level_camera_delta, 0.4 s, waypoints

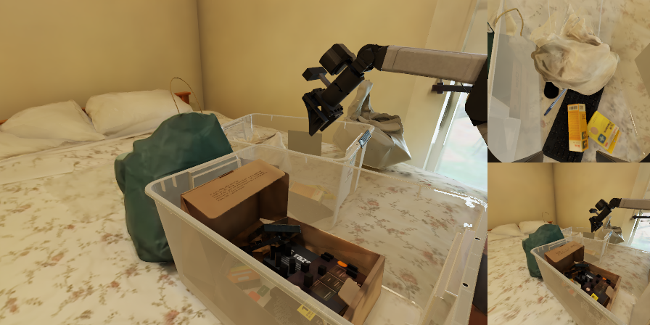R 231 246 777, -47 77 42, 68 1 74, 62. Camera 449, 0 42 91, 100 0 0

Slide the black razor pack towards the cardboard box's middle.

R485457327500484497500
